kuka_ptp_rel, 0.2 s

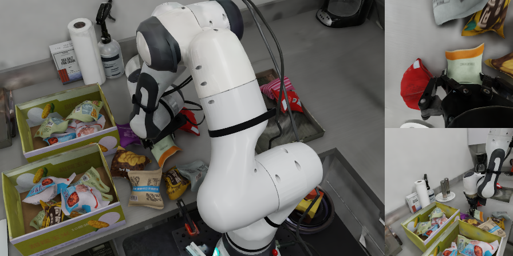R joints 5 46 -1 -121 -25 162 17, 518 36 16, -5 -14 -99, -20 97 -13, 79. Camera -301 267 1103, 59 -25 -76, -40 -92 -1

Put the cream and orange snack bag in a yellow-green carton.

PTP_REL {A1 0.03, A2 -0.01, A3 -0.02, A4 -0.06, A5 -0.04, A6 0.07, A7 0.09}
GRIP(83.2)
